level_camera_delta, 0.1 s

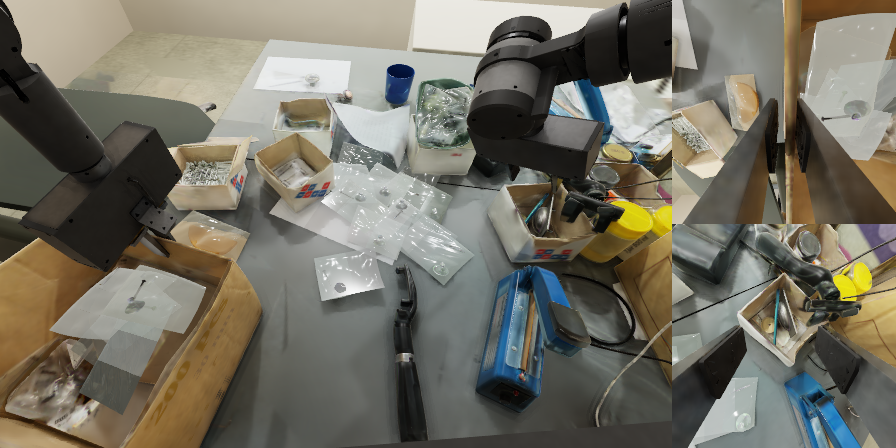R 347 404 394, 54 82 18, 68 -29 -67, 61. L -256 399 254, 1 100 5, -31 5 -95, 11. Base. Head -3 54. Camera 585, 0 81 59, 100 0 0

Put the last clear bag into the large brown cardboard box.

R500500500500500500499 L500500499500500500490 B500500501 E501500
